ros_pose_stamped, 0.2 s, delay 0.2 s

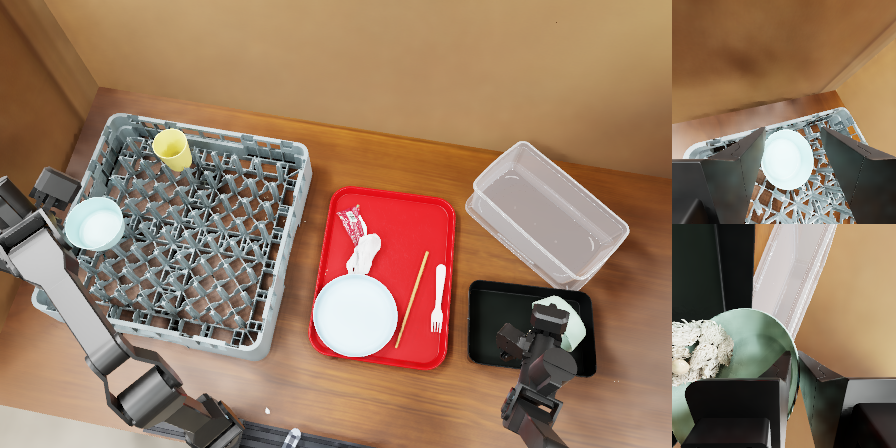R 347 -346 131, 93 -25 -27, 33 23 92, 3. L 296 632 304, 46 61 -65, 89 -33 32, 50. Camera 22 31 1158, 38 7 -92, 19 -98 0
right_pose: {position: {x: 0.3467, y: -0.3463, z: 0.1313}, orientation: {x: 0.551, y: 0.576, z: 0.288, w: 0.530}}
right_gripper: {position: 0.0033}
left_pose: {position: {x: 0.2958, y: 0.6319, z: 0.3040}, orientation: {x: -0.707, y: -0.570, z: -0.405, w: 0.103}}
left_gripper: {position: 0.0503}

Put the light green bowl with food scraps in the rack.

right_pose: {position: {x: 0.3391, y: -0.3317, z: 0.1281}, orientation: {x: 0.448, y: 0.661, z: 0.206, w: 0.565}}
right_gripper: {position: 0.0000}
left_pose: {position: {x: 0.2958, y: 0.6320, z: 0.3041}, orientation: {x: -0.707, y: -0.570, z: -0.406, w: 0.104}}
left_gripper: {position: 0.0501}
